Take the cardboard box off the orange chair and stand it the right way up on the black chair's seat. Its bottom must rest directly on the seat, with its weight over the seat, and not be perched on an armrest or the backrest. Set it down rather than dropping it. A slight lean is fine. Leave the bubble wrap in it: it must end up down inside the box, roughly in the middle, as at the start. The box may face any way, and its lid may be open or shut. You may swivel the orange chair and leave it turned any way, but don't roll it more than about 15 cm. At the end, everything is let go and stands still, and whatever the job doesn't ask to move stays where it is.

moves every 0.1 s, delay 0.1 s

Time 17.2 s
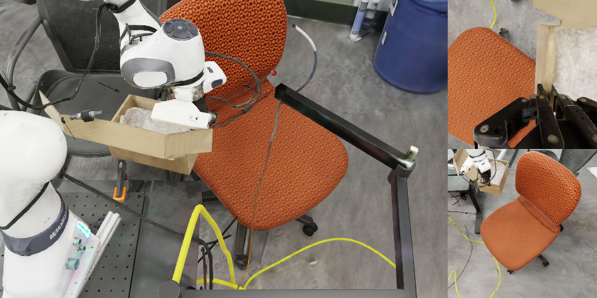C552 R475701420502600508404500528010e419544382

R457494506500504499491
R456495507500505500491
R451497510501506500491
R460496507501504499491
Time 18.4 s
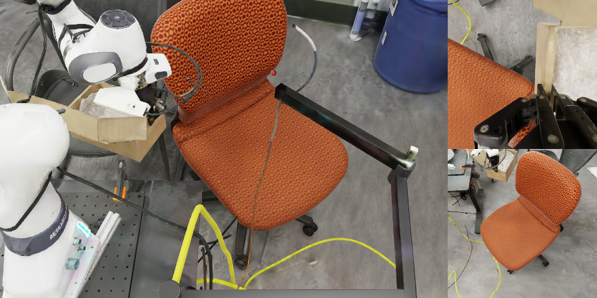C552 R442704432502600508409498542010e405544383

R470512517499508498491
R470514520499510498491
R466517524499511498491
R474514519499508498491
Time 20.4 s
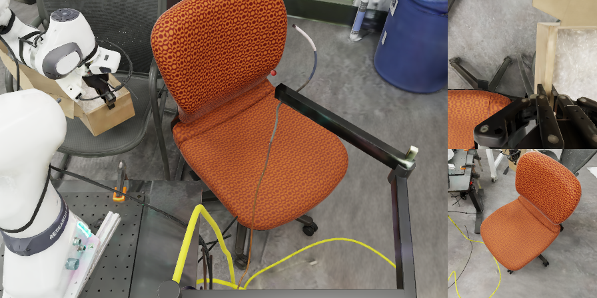C552 R404725471507599508439498579010e373573399

R486520529499510497491
R485522530498510497491
R483525534498512497491
R488520527498509497491
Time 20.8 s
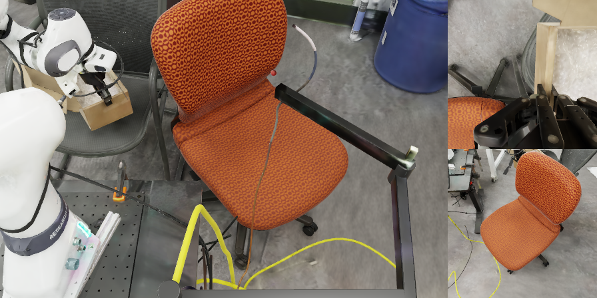C552 R399730478508599508446498584010e369581401

R488523529499509497491
R488525530499510497491
R485527535499511497491
R489521527498509496491
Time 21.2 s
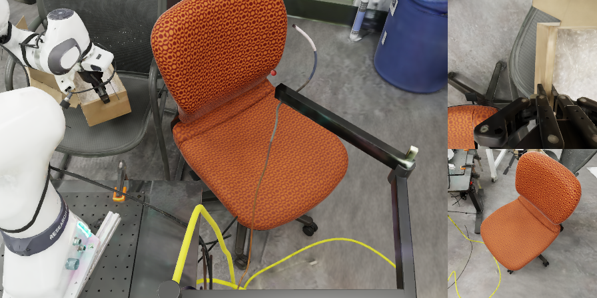C552 R395736487509599507454498589010e366590403

R489524528498508496491
R489527529498509496491
R489526528499509497491
R490529527499508497491
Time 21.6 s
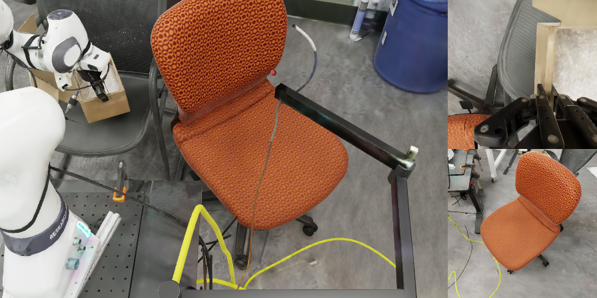C552 R391742495510599506462498592010e366601405

R492529524499507497491
R494527521498506498491
R498520516498505498491
R500517513498504498491
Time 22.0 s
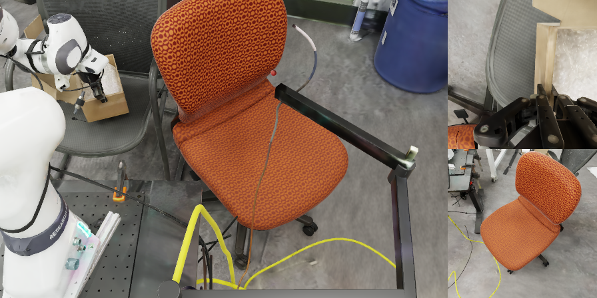C552 R387750500511599505467498594010e367611407

R501514511498503498491
R500513509499503498491
R500512507499503498491
R500510505498502498491
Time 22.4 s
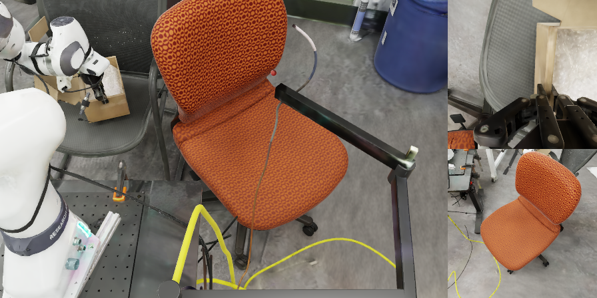C552 R387753503511599505469498595010e369617408

R500510504498502498491
R501509503498502498491
R502509503498502497491
R503507502498501497491
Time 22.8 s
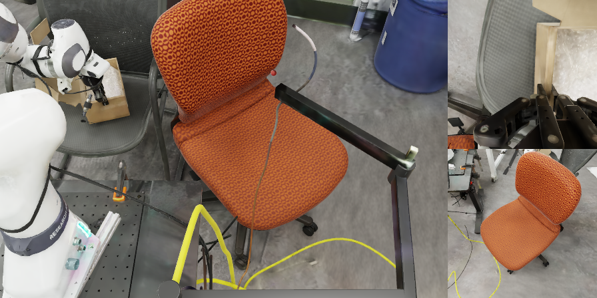C552 R386756504511599505470498595010e370620408

R504505501498501497491e507505503
R505504500499501498491e506503503
R504504499
R503505498
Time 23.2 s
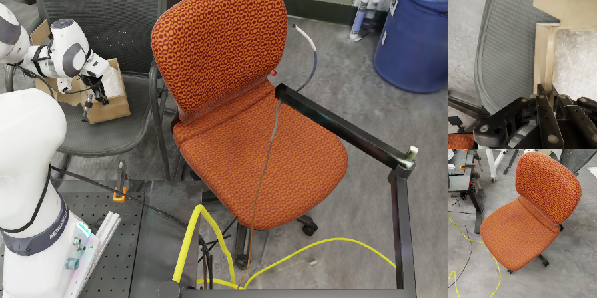C552 R387756504512599505470499595010e370621408

R502505498
R502504497
R501504497
R501504497
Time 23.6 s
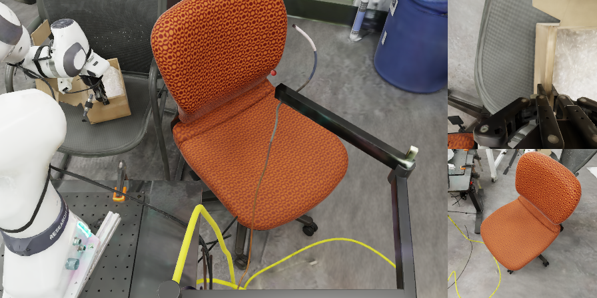C552 R387756504512599505470499595010e371621408

R501504497
R501504497499501500539
R501504497499501500539
R501504497499501500538
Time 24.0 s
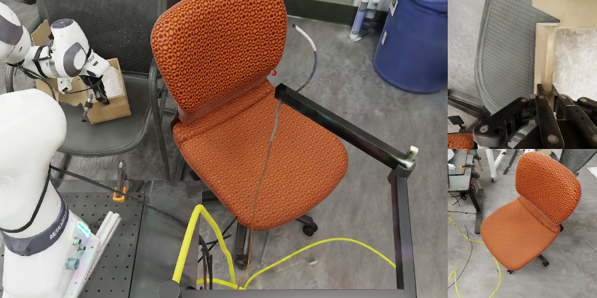C552 R387757504513599504471500596021e371621408

R500501499499500500528
R498498502500500500518
R497497502500500500509
R497497501
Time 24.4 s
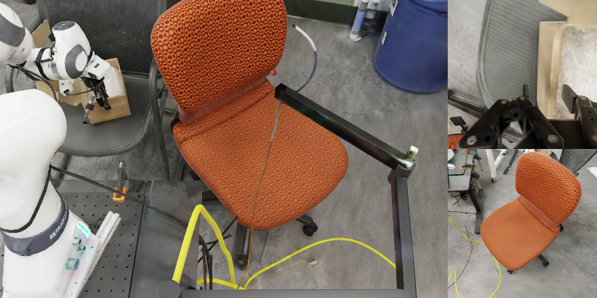C552 R387758504513599504471500596049e371622408

R499498500
R500499499
R501499498
R501499499
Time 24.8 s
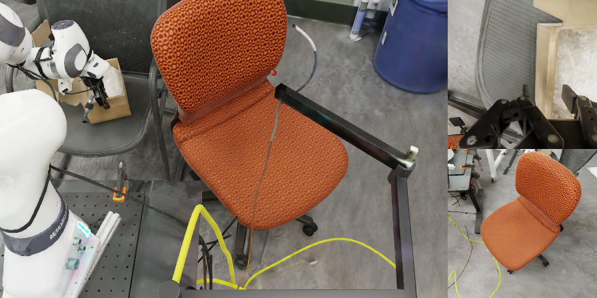C552 R387758504512599504471500596049e371621409

R501499499
hold
R504485500
R507472501
R511452500
R514436496
R514423488
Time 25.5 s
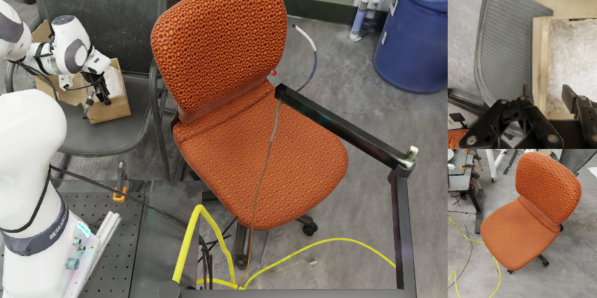C552 R390750507514599505472499596049e371616409

R513417481
R510419472498498501500
R508423465497498501500
R504446466497498501500
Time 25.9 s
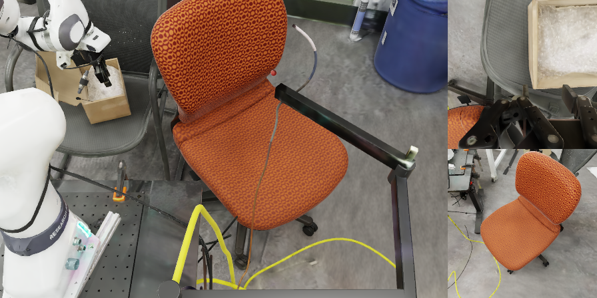C552 R394728507514599506473498596049e369600407

R501468470497498501500
R500485476498497501500
R501495482499497500500
R501498486499497500500
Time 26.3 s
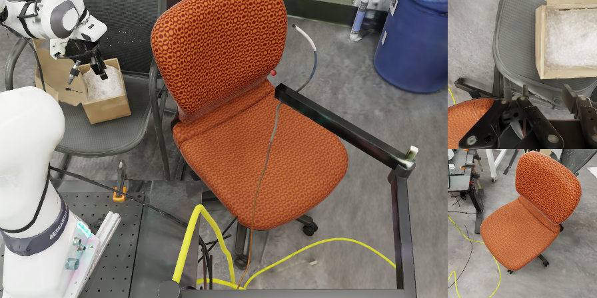C552 R394721502513599503473500596049e367590404

R501497490
R500495494
R499494498
R499495501
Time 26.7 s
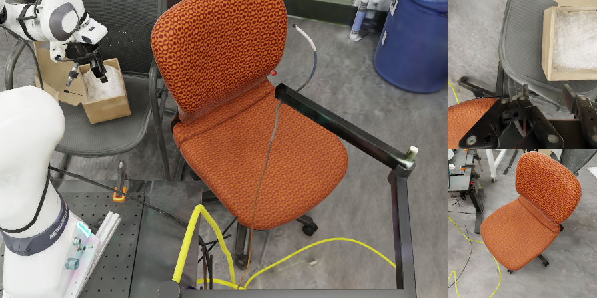C552 R395720499513599502471502596049e366589403

R500497502
R500500502
R501502502
R500503502
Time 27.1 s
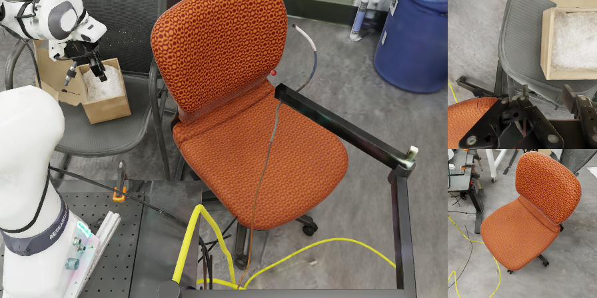C552 R395719499513599503471501596049e366587402

R500502502
R499502502
R499502502
R500502502
R500502502
R500502502
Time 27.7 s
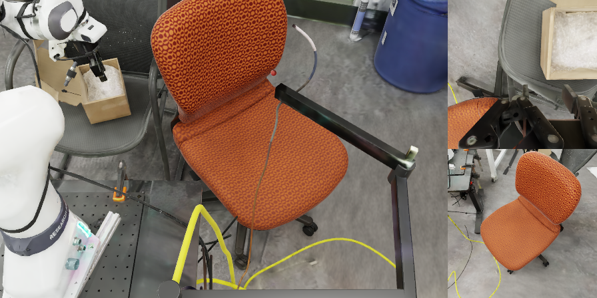C552 R394719499513599503471500596049e366587402

R500502502
R500502502
R500502502
R500502502
R500502502
R500501502
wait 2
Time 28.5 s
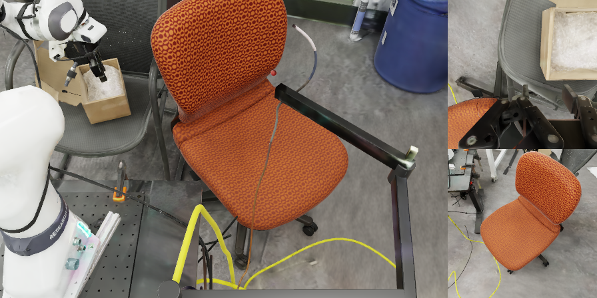C552 R394720500513599503471500596049e366588403

hold
hold
hold
hold
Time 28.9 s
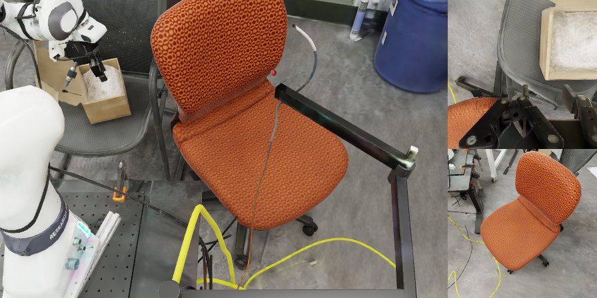C552 R394720500513599504471500596049e366588403

hold
hold
hold
hold
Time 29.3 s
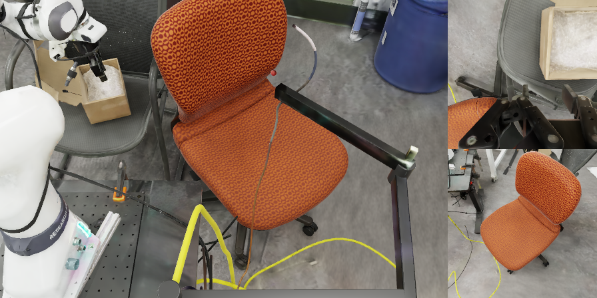C552 R394720500513599504471500596049e366588403

hold
hold
hold
hold
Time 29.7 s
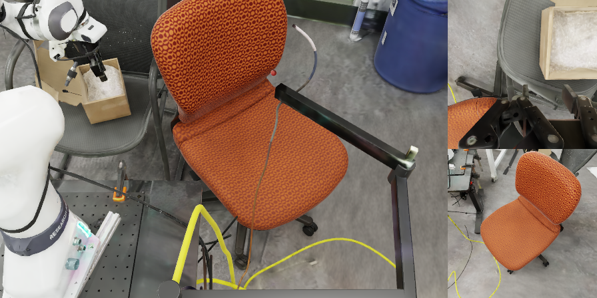C552 R394720500513599504471500596049e366588403

done
